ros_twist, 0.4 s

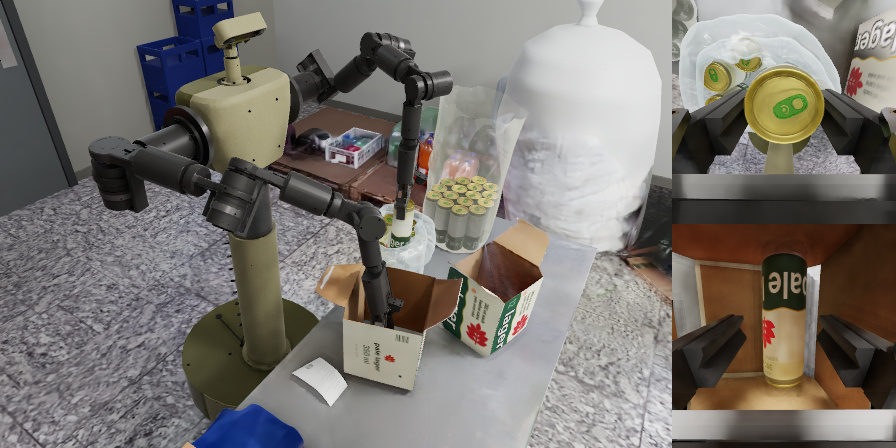R 596 -163 92, 28 -8 -96, 29 -94 16, 62. L 477 118 286, 0 1 -100, 31 -95 -1, 55. Camera 935 -886 982, -46 68 -56, 83 56 0

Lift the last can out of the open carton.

right_twist: {linear: {x: 0.000, y: -0.014, z: -0.046}, angular: {x: -0.19, y: -0.04, z: 0.01}}
right_gripper: {position: 0.064}
left_twist: {linear: {x: 0.006, y: -0.006, z: -0.055}, angular: {x: 0.00, y: 0.00, z: 0.00}}
left_gripper: {position: 0.041}
